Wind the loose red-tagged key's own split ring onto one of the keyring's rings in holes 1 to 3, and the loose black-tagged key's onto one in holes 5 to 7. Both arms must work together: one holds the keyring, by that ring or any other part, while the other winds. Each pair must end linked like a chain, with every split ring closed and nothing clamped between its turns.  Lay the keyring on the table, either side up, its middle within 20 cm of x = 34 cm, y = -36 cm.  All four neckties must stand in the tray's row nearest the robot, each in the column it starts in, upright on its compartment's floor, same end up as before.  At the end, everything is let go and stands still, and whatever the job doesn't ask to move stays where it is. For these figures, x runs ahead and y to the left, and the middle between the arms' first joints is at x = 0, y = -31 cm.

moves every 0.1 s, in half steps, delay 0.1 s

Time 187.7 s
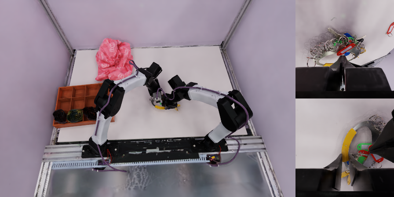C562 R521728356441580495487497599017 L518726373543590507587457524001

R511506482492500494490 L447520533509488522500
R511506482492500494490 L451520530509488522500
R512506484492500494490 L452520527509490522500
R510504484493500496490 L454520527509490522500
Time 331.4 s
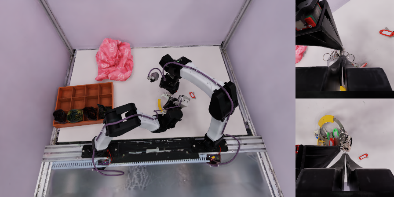C562 R530708370484599503528502596004 L532712366522513597586544474002

R510508497496508489497 L508500493502502512499
R506508500499506490497 L508498493501502510499
R506508500499506490497 L506498494500502508499
R506508500500504492497 L506500494500502508499
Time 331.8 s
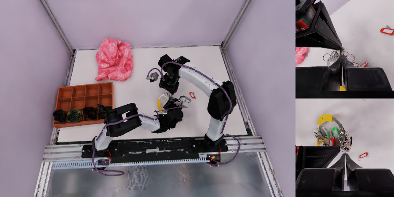C562 R530708369486599503529501596004 L532712366522513597585546474002

R505508503498504494497 L506500494500502506499
R505506503 L505498494
R501506504 L503498497
R501504502
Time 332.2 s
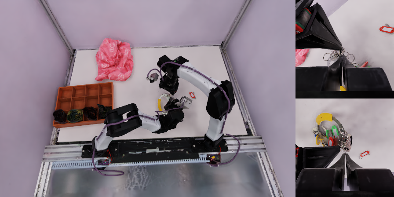C562 R531709369489599501531502595004 L533712365523514596583549473002

L500496500
L500496500
L500496500
L500496500
L500496500
L500496500
L500496500
L500496500
R501502502501498496497 L500496500502500501499
R501502502498498492497 L500496500504500505499
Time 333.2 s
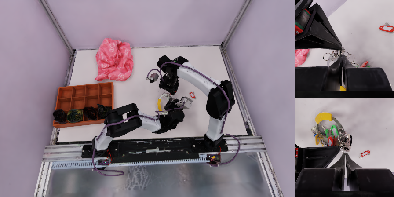C562 R531709369489599501531502595004 L533712365523514596583549473002

R501504502496500487497 L500496500505500509499
R502504501495500483497 L502496499505500511499
R504504501496500480497 L502498499506500513499
R508502500496500480497 L504496501506498513499
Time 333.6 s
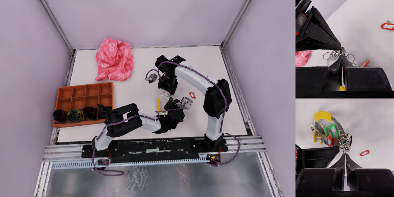C562 R531710369495600499530502595004 L533713365523514596580554473002

R508502500496502480497 L504494501505498511499
R510500499496502480497 L504492501507498510499
R510500497494502479497 L504494499506500513499
R510500497494502479497 L502496499506500513499
